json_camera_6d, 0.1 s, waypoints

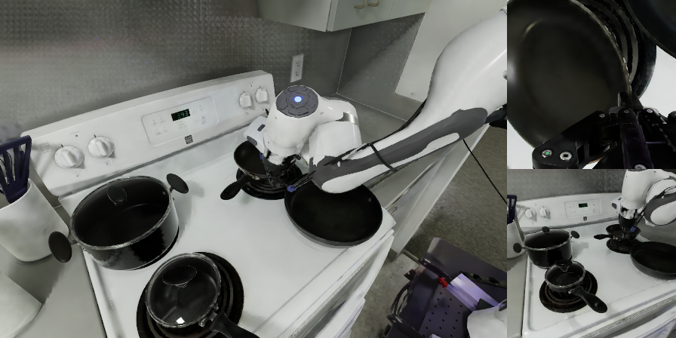R 50 19 731, -7 39 92, 12 92 -38, 4. Camera 589, 0 -76 -64
{"arm": {"position": [0.050, 0.019, 0.731], "rotation": [0.990, -0.087, 0.112, 0.124, 0.918, -0.377], "gripper": 0.004}}

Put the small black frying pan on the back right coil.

{"arm": {"position": [0.050, 0.029, 0.765], "rotation": [1.000, -0.020, 0.022, 0.026, 0.928, -0.373], "gripper": 0.000}}
